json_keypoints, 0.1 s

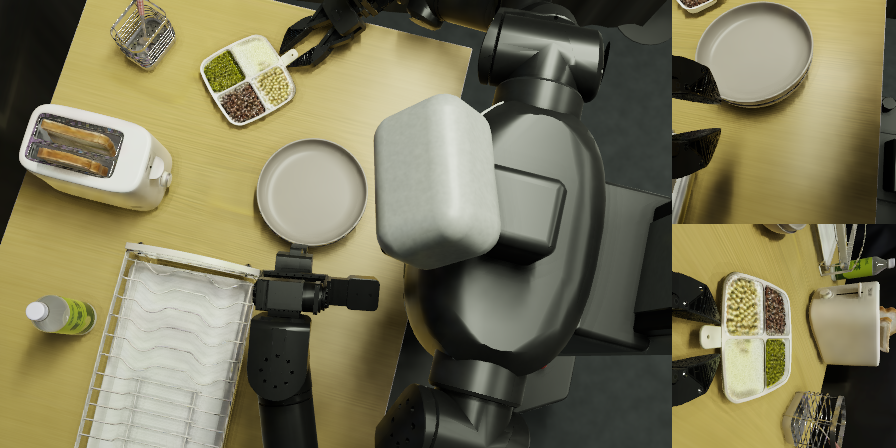R 401 -373 16, 67 65 -37, 70 -72 1, 31. L 257 43 146, 5 -28 -96, -15 95 -29, 23. Camera 157 181 1353, 5 -18 -98, -97 -25 0
{"right": {"points": [320.7, -451.0, 60.8, 382.8, -355.3, 16.1, 418.3, -391.5, 16.4]}, "left": {"points": [251.7, 76.9, 261.2, 254.1, 63.7, 140.0, 260.7, 22.6, 152.4]}}

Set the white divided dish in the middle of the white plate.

{"right": {"points": [322.5, -448.0, 59.9, 385.0, -352.5, 15.0, 420.0, -388.5, 15.4]}, "left": {"points": [251.7, 85.7, 268.4, 254.4, 73.2, 147.0, 261.1, 31.5, 159.5]}}
